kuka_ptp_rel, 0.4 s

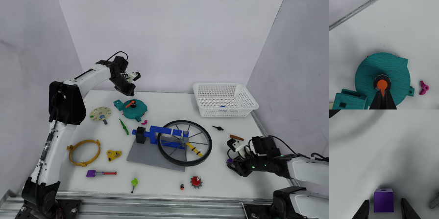R joints 14 59 11 -8 -13 -17, 207 -309 18, 46 35 -82, 58 -81 -2, 43. L joints -18 140 136 -57 9 15, 551 197 138, 41 -29 -87, -58 -81 -1, 0. Camera -174 11 666, 75 0 -66, 2 -100 2

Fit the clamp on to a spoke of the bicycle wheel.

R: PTP_REL {A1 -0.01, A2 0.33, A3 0.04, A4 0.27, A5 -0.03, A6 -0.03}
R: GRIP(43.3)
